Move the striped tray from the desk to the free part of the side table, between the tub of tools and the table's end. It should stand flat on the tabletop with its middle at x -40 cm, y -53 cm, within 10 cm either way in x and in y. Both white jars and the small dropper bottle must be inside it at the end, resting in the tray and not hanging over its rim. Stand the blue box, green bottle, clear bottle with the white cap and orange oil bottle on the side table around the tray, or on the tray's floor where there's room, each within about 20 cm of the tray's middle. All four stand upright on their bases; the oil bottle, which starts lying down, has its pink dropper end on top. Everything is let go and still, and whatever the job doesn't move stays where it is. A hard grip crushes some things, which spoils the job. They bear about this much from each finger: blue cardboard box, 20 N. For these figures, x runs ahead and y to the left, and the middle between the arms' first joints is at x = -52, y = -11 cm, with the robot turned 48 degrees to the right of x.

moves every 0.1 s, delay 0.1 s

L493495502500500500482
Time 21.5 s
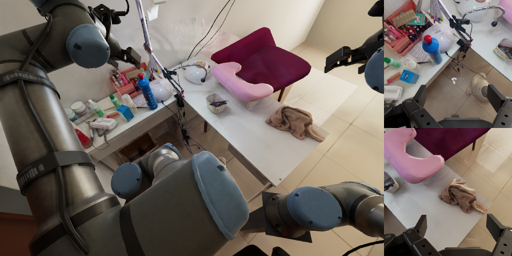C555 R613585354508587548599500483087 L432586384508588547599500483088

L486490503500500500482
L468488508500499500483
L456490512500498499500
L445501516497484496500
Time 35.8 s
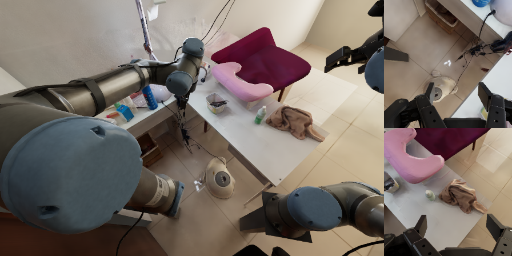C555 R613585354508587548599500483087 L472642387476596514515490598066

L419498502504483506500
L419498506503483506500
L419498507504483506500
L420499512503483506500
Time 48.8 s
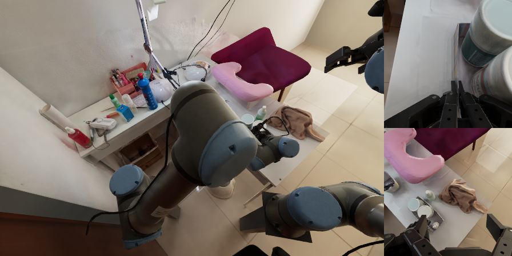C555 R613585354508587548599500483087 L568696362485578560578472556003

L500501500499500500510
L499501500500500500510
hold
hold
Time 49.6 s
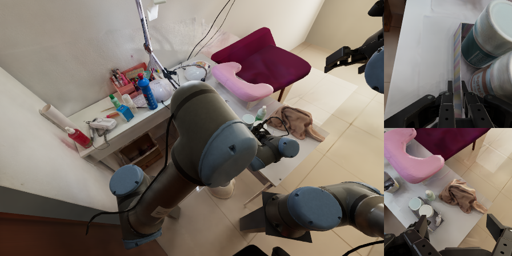C555 R613585354508587548599500483087 L568696361485579560578473556013

L509469482
L511460476
L513456474
L511463478
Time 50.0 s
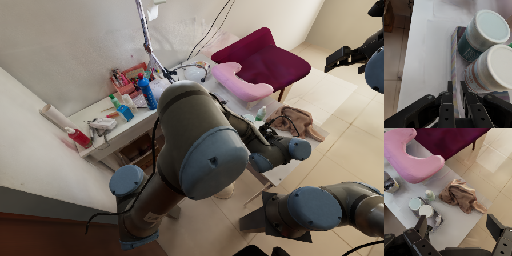C555 R613585354508587548599500483087 L571685354484579560578473556013

L508473485
L503487493
L503492498
L501498501
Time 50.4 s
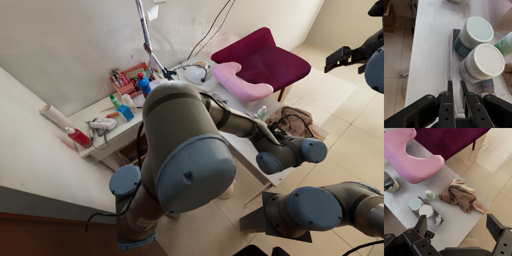C555 R613585354508587548599500483087 L574677349485579560578473556013

L501498501
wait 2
L502498501499495499514
L505497502497490499514
L510495505495480498514
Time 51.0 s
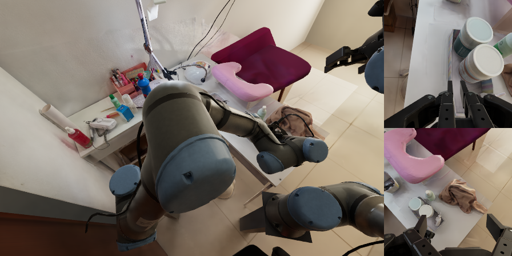C555 R613585354508587548599500483087 L574676349483579559576472559019

L512496506494474497500
L517495508492465496500
L519495508491461495500
L521495510490458495500
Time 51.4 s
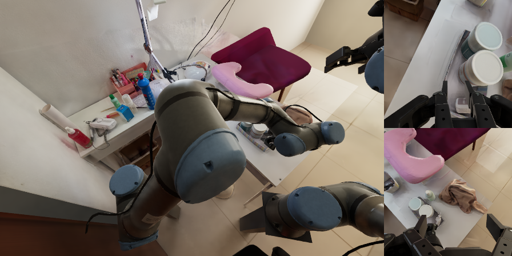C555 R613585354508587548599500483087 L580673351467585540544477587027

L520497510490458495500
L519499511491458494500
L518500512493458492500
L516502512496458490500
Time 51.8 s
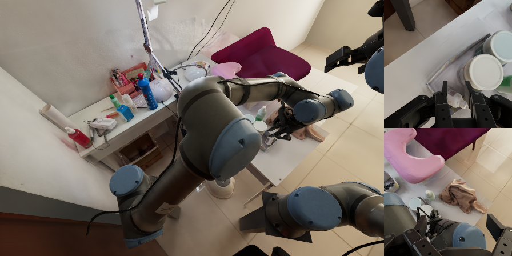C555 R613585354508587548599500483087 L587672355460591513499485599027

L516503512498457490500
L515504512498458490500
L516505512498458490500
L513505512498464490500
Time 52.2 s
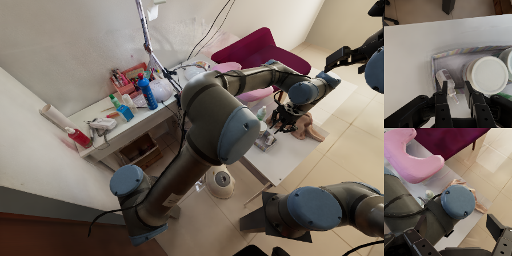C555 R613585354508587548599500483087 L593673359471595491447492584027

L511505510499468492500
L507502507499479494500
L506500505500485496500
L502500502500494498500
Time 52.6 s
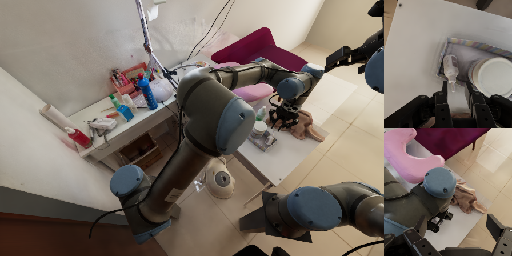C555 R613585354508587548599500483087 L597675362486597482419500559027

L501499501500497500500
hold
hold
hold
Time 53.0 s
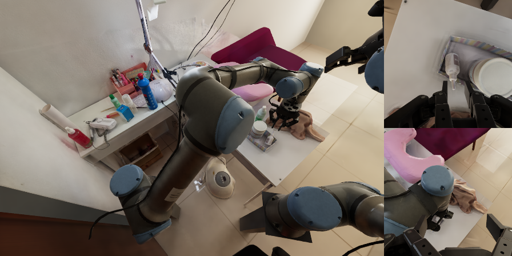C555 R613585354508587548599500483087 L597674363487597481418500557027

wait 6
L500506500503502498500
L501512499505503496500
L502520498509506493500
L505522497511507491500
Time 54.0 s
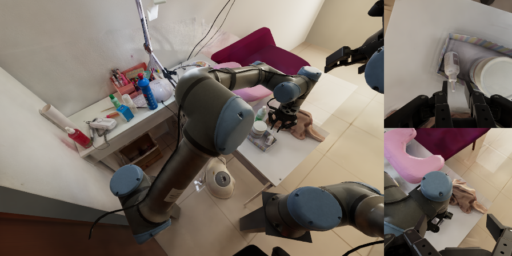C555 R613585354508587548599500483087 L597678363489598485419500559027

L503522497510506492500
L502518498506503495500
L501512500503501497500
L502510500
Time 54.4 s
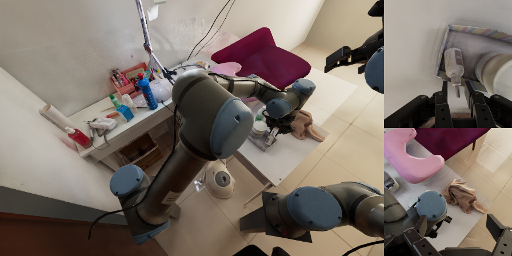C555 R613585354508587548599500483087 L598686362497600496422500563027

L501507499
L500504499
hold
hold
